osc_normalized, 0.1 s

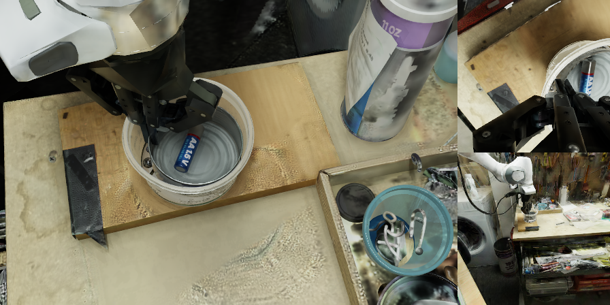R 593 -26 70, 0 0 -100, 91 41 0, 4. Camera 828 -185 562, -30 34 -89, 74 67 0

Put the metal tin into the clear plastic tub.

[-0.003, -0.002, -0.001, 0.000, -0.007, 0.000, 0.96]
